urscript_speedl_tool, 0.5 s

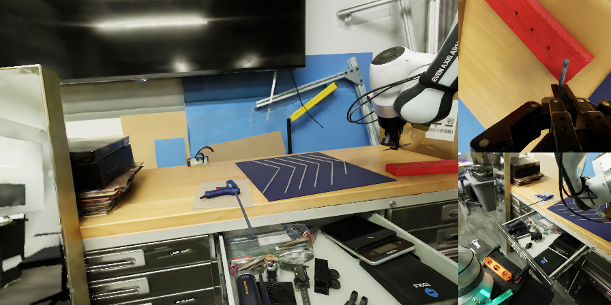R 545 190 736, 44 79 43, -64 61 -47, 3. Camera 298, -2 23 97, 100 7 0

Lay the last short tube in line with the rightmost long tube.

speedl(in_tool([-0.053, 0.076, -0.037, -0.16, -0.05, 0.70]), a=5)
rq_move(255)
